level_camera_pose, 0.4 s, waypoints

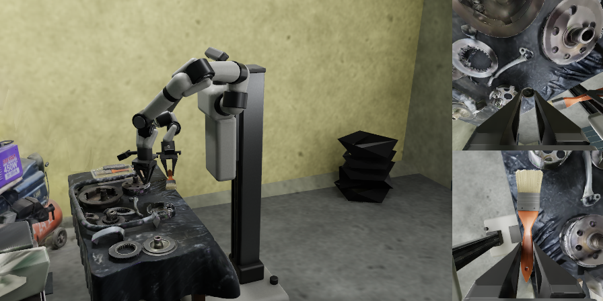R -233 752 1779, 8 91 -41, -98 1 -18, 20. L -307 720 1643, -1 100 0, 29 1 96, 23. Base. Camera 816, 0 34 94, 100 0 0
R442688695508591459402501482020 L423680661499600500529501596023 B500500500

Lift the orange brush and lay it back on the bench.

R438680691508591458402501482016 L423680661499600499529501596016
